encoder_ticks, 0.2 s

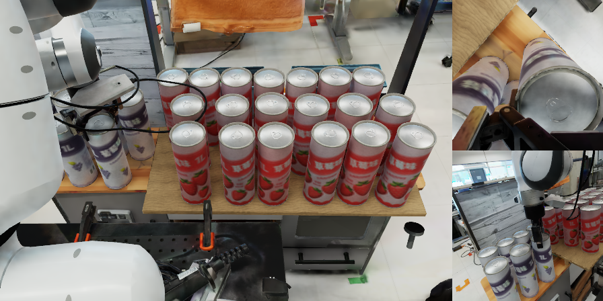R joints 9 33 8 -117 -9 149 -22, 563 171 194, -1 -1 -100, -71 70 0, 79. Camera -131 -209 908, 66 6 -75, 5 -100 -4
2146,2418,2137,716,1944,3747,1793,79

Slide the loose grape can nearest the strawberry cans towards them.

2143,2414,2140,713,1947,3750,1790,71
